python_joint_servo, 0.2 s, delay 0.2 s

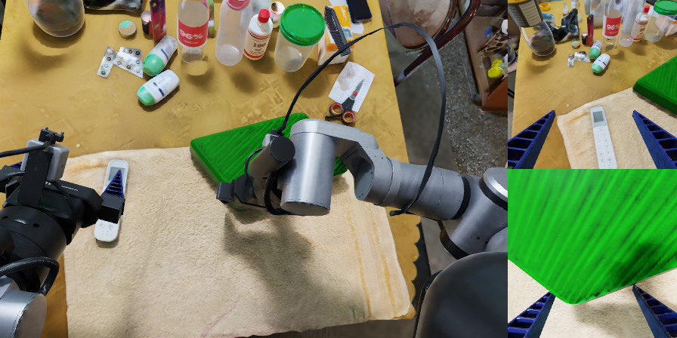R joints -65 -23 64 -94 -55 84 -1, 318 32 35, 11 12 -99, -17 -98 -13, 103. L joints 24 36 26 -142 56 58 98, 347 316 191, 80 -22 -56, -28 -96 -2, 103. Camera 130 172 839, 31 -17 -94, -5 -99 17
right.servo_j([-1.126, -0.399, 1.115, -1.634, -0.969, 1.473, -0.016])
right.gripper.move(0.103)
left.servo_j([0.426, 0.634, 0.455, -2.483, 0.970, 1.009, 1.703])
left.gripper.move(0.103)

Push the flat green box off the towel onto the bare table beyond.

right.servo_j([-1.137, -0.493, 1.191, -1.734, -0.966, 1.473, -0.236])
